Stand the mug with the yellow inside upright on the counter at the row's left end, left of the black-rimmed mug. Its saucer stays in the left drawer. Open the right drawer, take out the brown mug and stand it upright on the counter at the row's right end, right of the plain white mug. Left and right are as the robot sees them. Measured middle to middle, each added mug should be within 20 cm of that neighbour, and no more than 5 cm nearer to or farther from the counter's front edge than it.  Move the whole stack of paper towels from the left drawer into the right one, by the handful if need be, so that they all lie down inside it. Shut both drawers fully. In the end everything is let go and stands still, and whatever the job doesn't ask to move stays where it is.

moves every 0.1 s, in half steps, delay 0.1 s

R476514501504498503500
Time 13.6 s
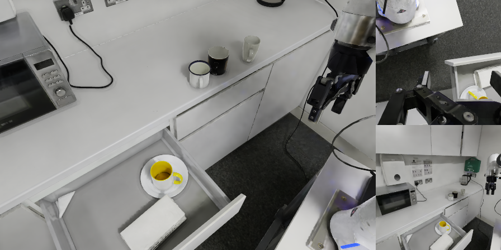C553 R580607334494594467416477450088e666553271

R451530502510494503500
R407556502517488508492
R373576499523484509492
R351592498525482511488
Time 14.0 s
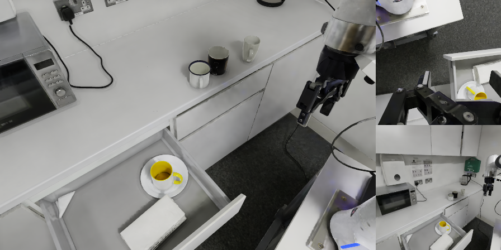C553 R570613335492596475419479445079e664551273

R343600497525480511495
R340600501525480511490
R338600502527480512494
R336598502526480514490
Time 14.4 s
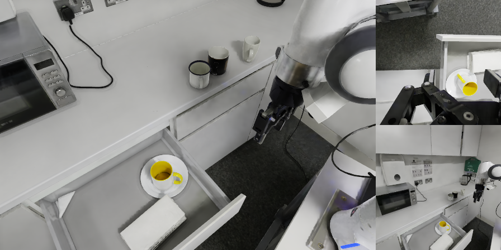C553 R546628335488599489426484434068e655547279

R336598502526480514494
R336598504527480512490
R336598506527480512494
R333598508527482512490
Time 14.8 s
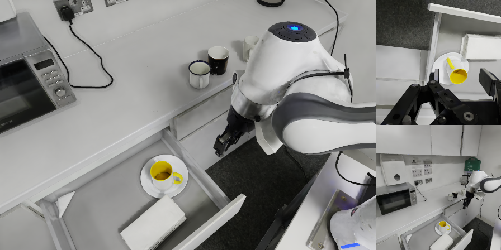C553 R523642335481598503435489424057e639543287

R328596507525482511494
R331604512521486511492
R336612516519488511500
R350624522513492508500
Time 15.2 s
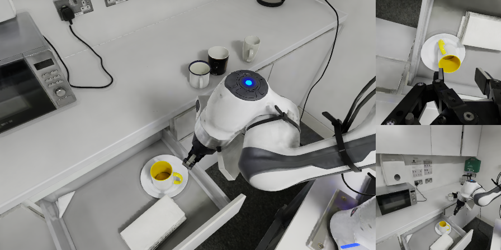C553 R502657335475596515443498418047e620544300

R359632525507494507500
R373638527503496506500
R385638531
R406618526
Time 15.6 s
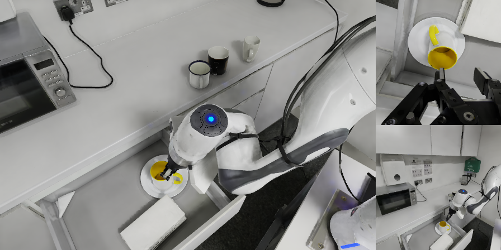C553 R487677338472594518447500415047e600552314

R421594520
R442554514
R458520511
R470498510
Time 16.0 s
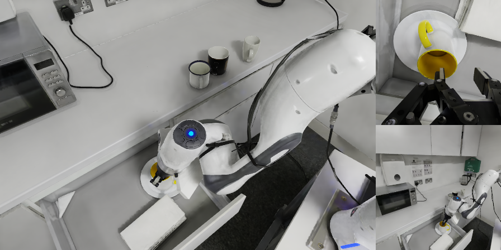C553 R479690339472595517447499415047e589561320

R479488509
R485488508
R489492507
R491496505
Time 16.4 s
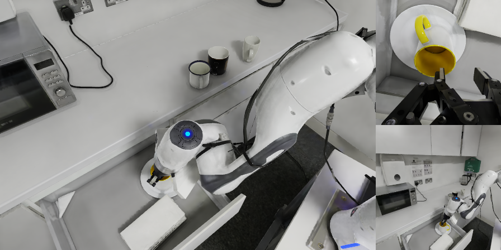C553 R477689340471594517447499415047e588562321

R496498503
hold
hold
hold
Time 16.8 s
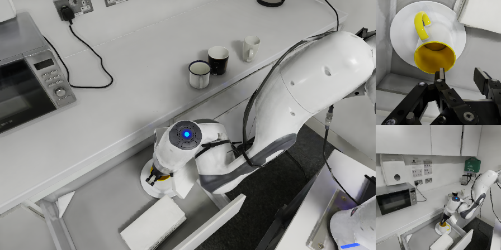C553 R477689341471594518446500416047e587562320

hold
R494528503
R489556507
R481584508
R475604509
R475598507
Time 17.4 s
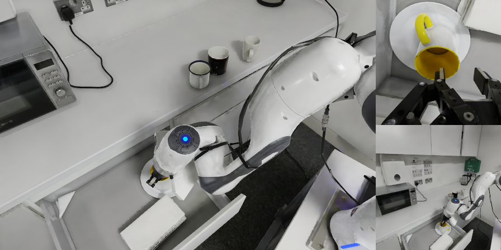C553 R476698342472594519446501416047e583566321

R475584505
R479550503
R484522502
R486502502
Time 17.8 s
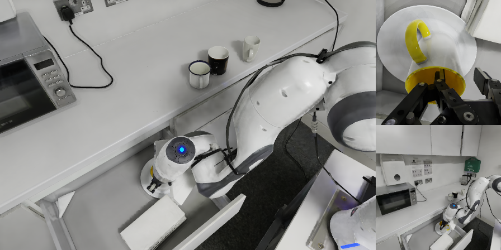C553 R475709342472594518446501416047e577573323

R490492501
R494492499500500502460
R496496499500500502460
R498498498500500502460
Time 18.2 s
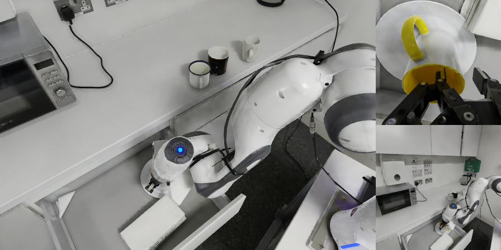C553 R473708343472594519446500416035e576574323

R500498498500500502466
R502500500500500500476
R502500500500500500486
R504500499500500500493
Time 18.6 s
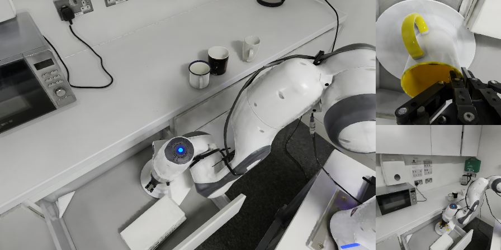C553 R473708343471594519446500416007e576574322

R504500499500500500493
R504500499500500500493
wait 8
R504468499
R504436499
R504390503
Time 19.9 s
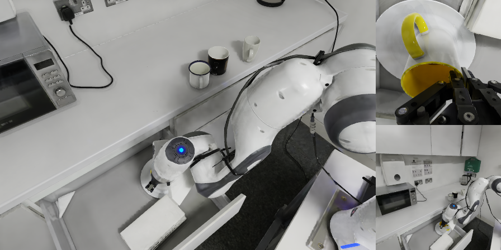C553 R473707342470594519446500416007e577572322

R501348508
R507310523
R512288532
R518282543501498494493
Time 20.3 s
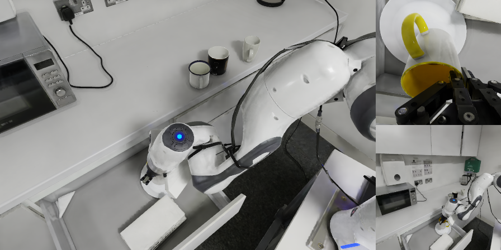C553 R471682345469593519445498417007e587562320

R522284547501496494493
R526308576501498494493
R525330602499500494493
R519380642497504496493
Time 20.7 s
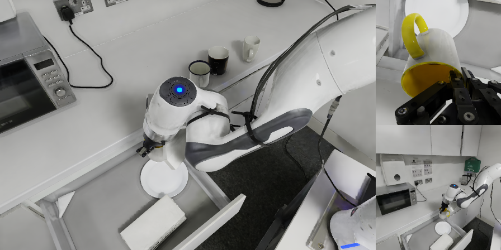C553 R474658354470593520443500418007e597555319

R512422669496508497493
R505460686494508497493
R500484694492508497493
R492496693492508499493
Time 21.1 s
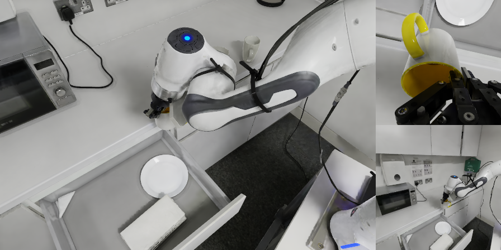C553 R479649380473594523437501422007e601554323

R486500694492508501493
R481502671492508501493
R478504648492506501493
R475522608492502501493
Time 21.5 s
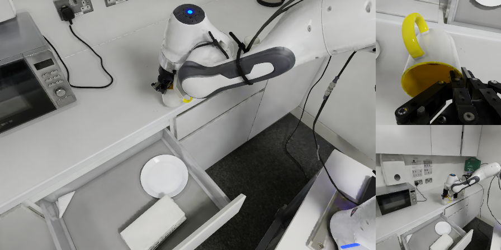C553 R482652407475594524431500427007e597561333

R474540575492498501493
R476540543494496501493
R476530525494494501493
R478514517496494503493
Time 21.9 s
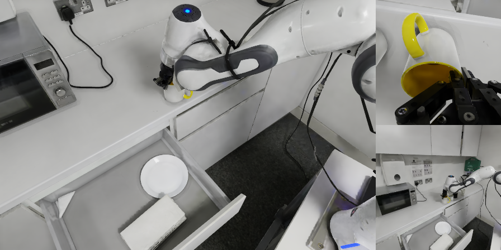C553 R482660414477595522430500428007e594566338

R478500515497494504493
R480500513497494504493
R480500513497494504493
R480500513497494504534
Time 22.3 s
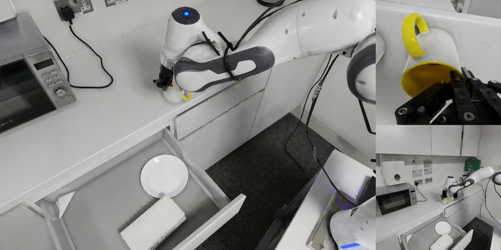C553 R481660415476595522430500428007e593568339

R480500513497494504534
R480500511497494504532
R483500510497496504522
R489500507497498504513
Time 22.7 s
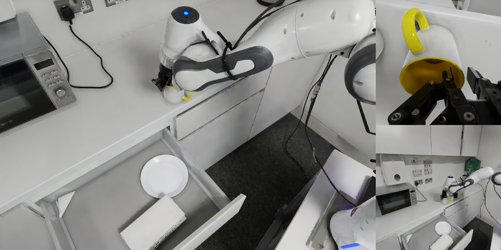C553 R479661416475594522432499427039e592569340

R494500503
hold
hold
R503496496
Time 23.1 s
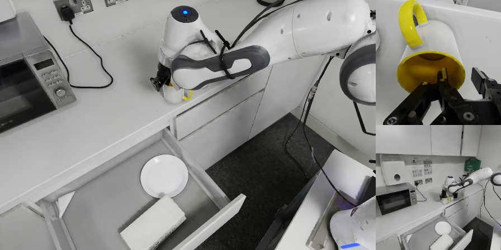C553 R478661417474594521432498426041e592570341

R503498496
R504498497
R504498499
R504500499
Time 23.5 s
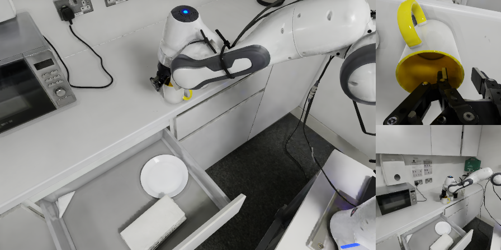C553 R478661416474594521432497426041e592570341

R504500497
R504500497
R504500497
R504500497
R504500497
R504500497
R504500497
R504500497
R504498499
R504498499
R502496498
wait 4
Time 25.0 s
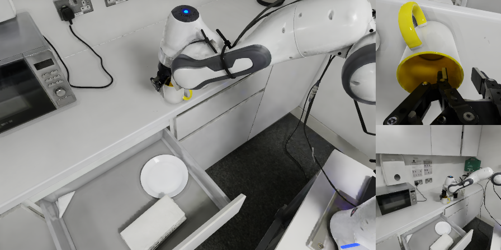C553 R479660416474594521432498426041e592569341

hold
R509472495
R518440488
R546426472498506500500
R575422456496510499500
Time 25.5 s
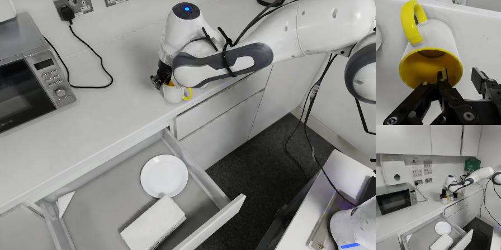C553 R479655416473594522432497427041e595566338

R618442433492518497500
R652464418490526497500
R683486418488538500500
R698498424487544506500
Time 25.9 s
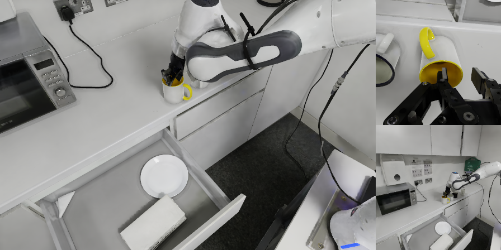C553 R499648406475595520423493437041e607554327

R703518463488552513509
R702532501487556518509
R690548546487560522515
R674558574486562526508
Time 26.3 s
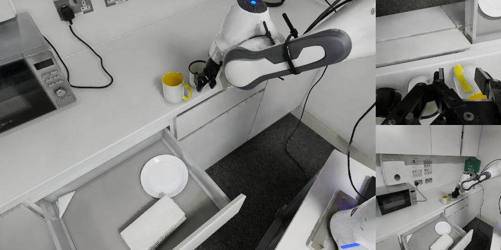C553 R525652406474595519410483459051e617547318

R659564592486560528514
R646566600486558528508
R639564605486556528514
R632566611486554526508
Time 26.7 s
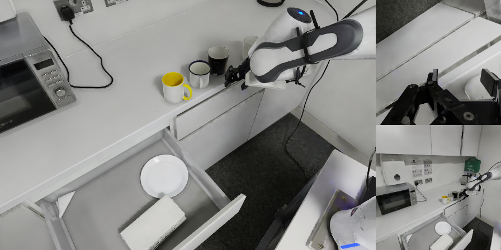C553 R555663420465591521406466496071e623546320

R626570616488554529514
R621574621490554529507
R606578625496552532510
R593578632499552534500
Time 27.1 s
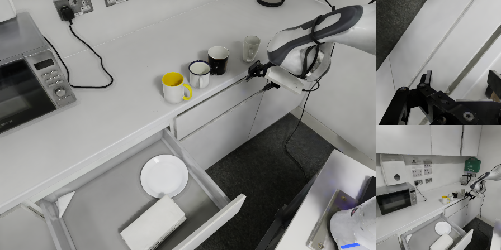C553 R577674433459587527416452526083e624549329

R573580635507548539507
R557580635513546540500
R540580635519544541500
R533580634523544539500
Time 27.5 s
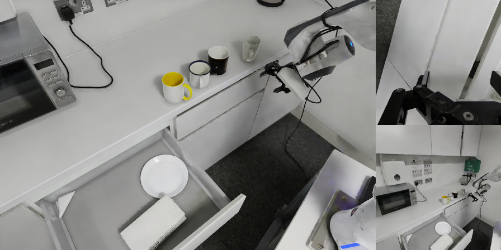C553 R588683445452578541434437542088e627555340

R527580631525542540500
R523576630527538540500
R519564618526532534500
R518554603523526527500
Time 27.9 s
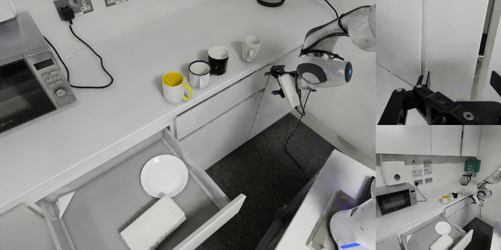C553 R595695459450561561460421547088e630564354

R508534578516514516500
R496518558511506510500
R490504545509502505500
R489498539508500503500
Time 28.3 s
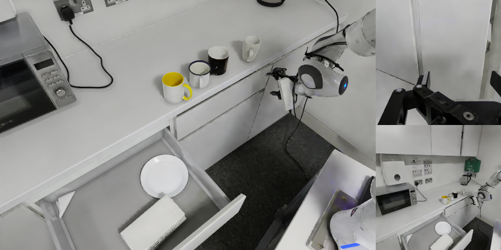C553 R596698463450557565466418546088e632569358

R490498533508500503500
R490502531506498503500
R491506525
R494508517
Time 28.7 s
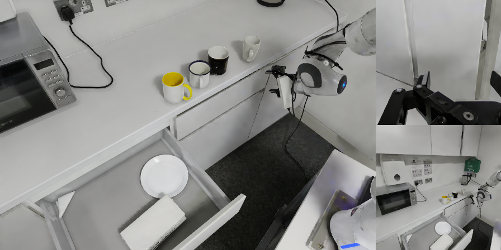C553 R595697467449555567467416544088e632570359

R497508510
R500504502
R500500500
R499496496
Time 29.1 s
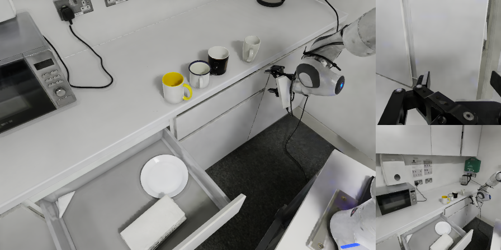C553 R595698468449554567468416544088e632571361

R499496496
R499496496
R501496496
R501496496
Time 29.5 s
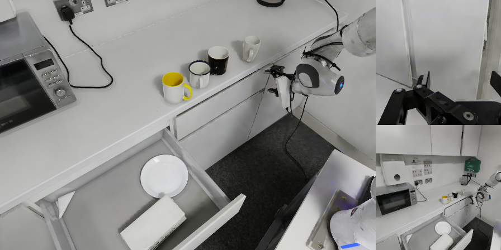C553 R595698468449554567467416543088e631571361

R501496496
R501496496
R501496496
R488506511
R478514525
R469524538
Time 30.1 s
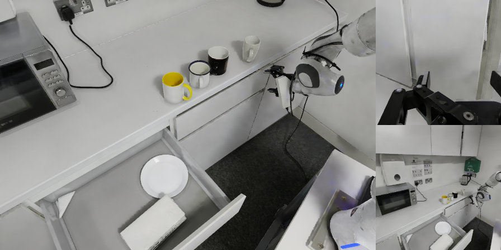C553 R594698469449554567467416543088e631572361

R463538550
R469546548
R476550545
R484550540496506497500
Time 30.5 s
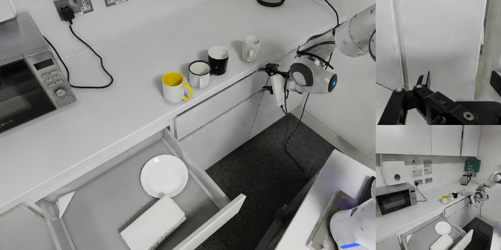C553 R589701473447553566466415542088e628576364

R482540544498506500500
R487530535498506500500
R493522525496506499500
R499516520496506499500
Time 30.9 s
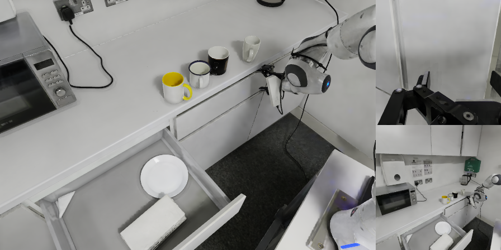C553 R586704476447553566466415541088e627580366

R504514515496506499500
R504524513496506499500
R505534511496506499500
R503534508496506497500
